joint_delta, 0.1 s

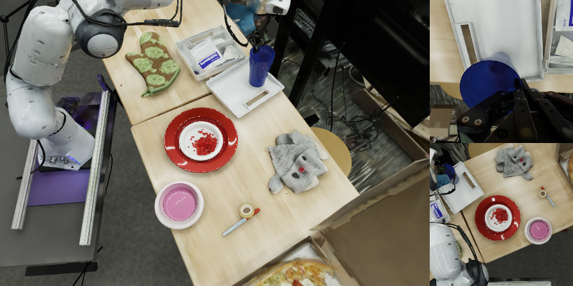R joints 19 38 2 -67 -7 104 -1, 701 229 146, 1 -9 -100, -38 92 -9, 5. Camera 504 -529 915, 3 45 -89, 100 -7 -1

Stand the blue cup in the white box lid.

R498495502480501529499495
